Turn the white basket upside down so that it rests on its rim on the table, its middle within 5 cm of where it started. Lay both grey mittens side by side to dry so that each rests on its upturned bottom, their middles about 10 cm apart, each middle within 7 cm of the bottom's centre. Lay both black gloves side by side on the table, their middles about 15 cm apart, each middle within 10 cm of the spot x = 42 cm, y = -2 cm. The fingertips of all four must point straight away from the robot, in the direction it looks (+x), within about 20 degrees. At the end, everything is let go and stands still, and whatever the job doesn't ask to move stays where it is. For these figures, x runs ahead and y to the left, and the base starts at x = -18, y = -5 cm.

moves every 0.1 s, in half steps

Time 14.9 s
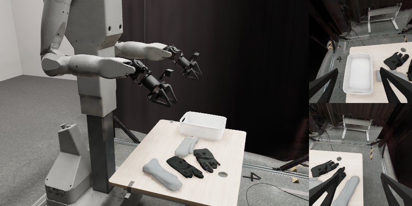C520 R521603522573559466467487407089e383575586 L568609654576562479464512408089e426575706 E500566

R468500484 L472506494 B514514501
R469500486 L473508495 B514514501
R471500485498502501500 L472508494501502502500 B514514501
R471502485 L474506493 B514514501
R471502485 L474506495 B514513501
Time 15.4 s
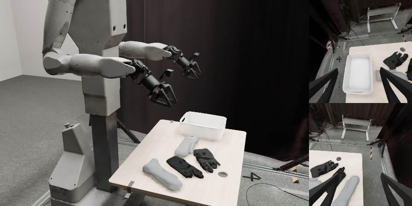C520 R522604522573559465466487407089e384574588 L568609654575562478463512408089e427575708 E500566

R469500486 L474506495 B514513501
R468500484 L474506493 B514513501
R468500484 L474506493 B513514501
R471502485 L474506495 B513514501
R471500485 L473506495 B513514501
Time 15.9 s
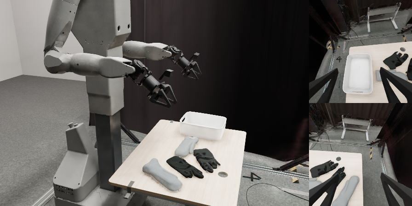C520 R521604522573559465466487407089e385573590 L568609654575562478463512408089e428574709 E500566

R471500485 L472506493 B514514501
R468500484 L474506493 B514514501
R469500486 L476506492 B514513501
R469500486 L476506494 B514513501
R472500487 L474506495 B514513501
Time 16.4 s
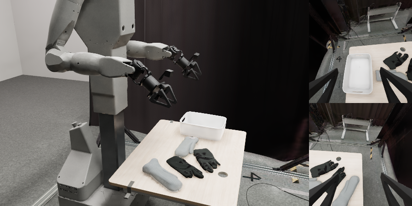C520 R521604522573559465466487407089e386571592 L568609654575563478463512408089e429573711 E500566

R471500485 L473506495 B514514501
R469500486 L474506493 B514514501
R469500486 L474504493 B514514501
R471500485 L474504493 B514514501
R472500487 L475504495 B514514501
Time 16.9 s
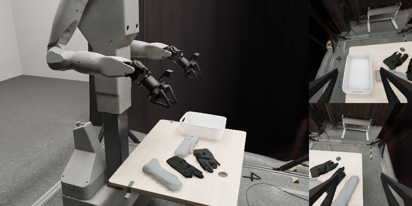C520 R521604521573559465466487407089e387570594 L568609654575563478463512408089e429572712 E500566

R472498487 L475506495 B513514501
R472500487 L475506494 B513514501
R469500486 L475506494 B513513501
R479500491 L484504497 B510510501
R490498495 L492504503 B507506501
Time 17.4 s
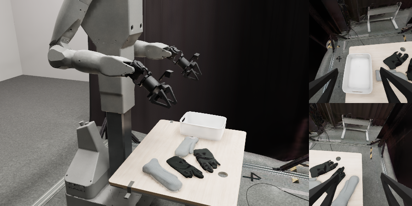C520 R521604521573559465466487407089e388568595 L568610654575563478463512408089e430571714 E500566

R497496497 L498504505 B504503500
R497498497 L498504507
R497498497 L498504507
L498504505
R497514499e499514503 L499516503e499514503
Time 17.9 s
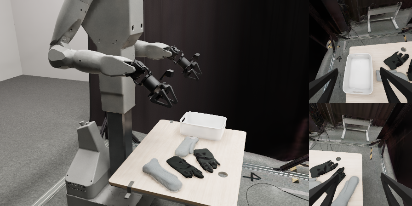C520 R522604522573559465467487407089e389569595 L569610654575563479463512408089e431571714 E500566

R498528501e499528503 L501530502e501528504
R498540501e501540502 L501542504e501540502
R497544499e501544502 L501544502e500544500
R499546498e501544502 L500544500e500544500
R499546498e501544502 L500546500e501544502
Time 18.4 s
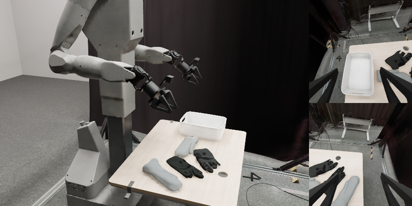C520 R522611522573559466467487407089e389576595 L569617655575563479464513408089e431578714 E500566

R499546498e501544502 L500546500e501544502
R500546500e501546502 L501546502e501544502
R500544500e501546502 L501544502e500544500
R499546498e501546502 L500544500e500544500
R499546498e501546502 L500546500e500544500
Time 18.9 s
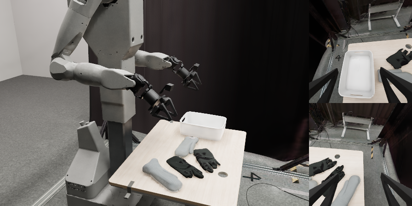C520 R522619522573559466467487407089e389584595 L569625655575563479464513408089e431586714 E500566

R499546498e501544502 L501546502e501544502
R500544500e501544502 L501546502e501544502
R500544500e501544502 L501546502e501544502
R500546500e501546502 L500544500e500544500
R499546498e501546502 L500544500e500544500
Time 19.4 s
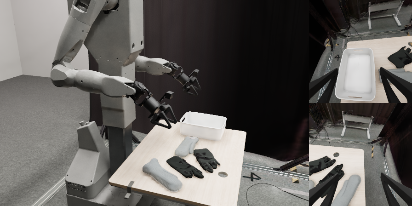C520 R522627522573559466467487407089e389592595 L569634655575563479464513408089e431595714 E500566

R499546498e501546502 L501546502e500544500
R500544500e501546502 L499546503e499544503
R500544500e501546502 L500546500e501544502
R500546500e501544502 L501548502e501544502
R500546500e501544502 L501546502e500544500
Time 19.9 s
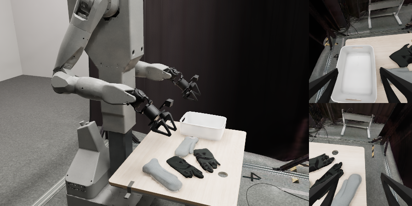C520 R522637522573559466467486407089e389602595 L569643655575563479464513408089e431604714 E500566

R500544500e501546502 L501544502e500544500
R499544498e501546502 L500544500e501544502
R499534498e500534500 L500534500e501532502
R500522500e501520502 L501522502e498520501
R500512500e501512502 L501512502e500512500
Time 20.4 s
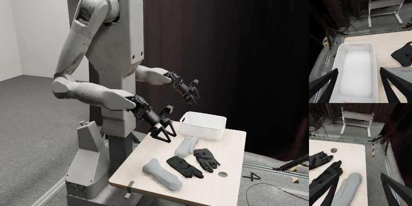C520 R522644521573559466467486407089e389608595 L569649655575563479464513408089e431611714 E500566

R500508500e500512500 L500510500e501512502
R500508500e500514500 L500510500e501512502
R500510500e500512500 L501512502e500512500
R500508500e500510500 L501510502e500510500
R500508500e500510500 L501508502e500510500
R499508498e500512500 L501508502e498512501
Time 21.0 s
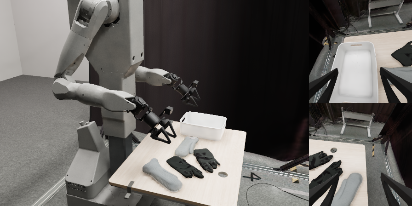C520 R522645521573559465467486407089e389609595 L569651655575562479464513408089e431612714 E500566

R499508498e500514500 L500510500e500514500
R500512500e500514500 L500512500e501514502
R500510500e500510500 L501510502e501510502
R500508500e500510500 L501508502e500510500
R500506500e500512500 L501508502e500512500
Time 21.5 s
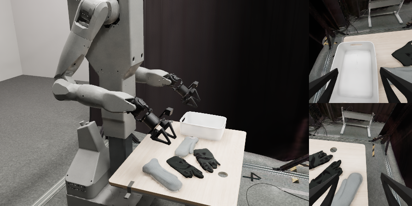C520 R522646521573559465467486407089e389611595 L569652655575562479464513408089e431613714 E500566

R499508498e500514500 L501510502e500514500
R500512500e500514500 L500512500e501514502
R500510500e500510500 L500510500e501510502
R500508500e500512500 L501510502e500510500
R500508500e500512500 L501510502e500512500
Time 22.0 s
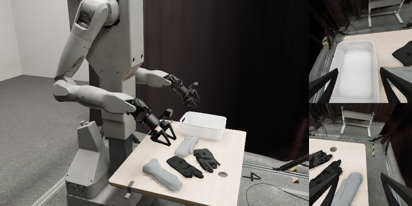C520 R522648521573559465467486407089e389612595 L569654655575562479464513408089e431615714 E500566

R500508500e500510500 L500510500e498510501
R499506498e500506500 L500506500e501506502
Re500504500 Le501504502
Re500504500 Le500504500
Re500504500 Le500504500
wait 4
L492506507507506495460
L486510514512512491460
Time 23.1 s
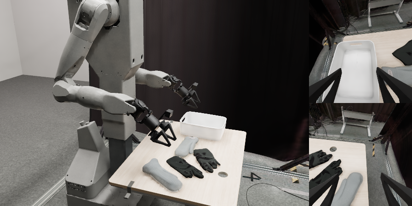C520 R522648521573559465467486407089e389613595 L569654655576562479462515409064e431615717 E500566

L471522530526522484460
L458532543535530481480
L451536548541532479495
L465526538529522485500e504482592
L464526537528526483500e508478591
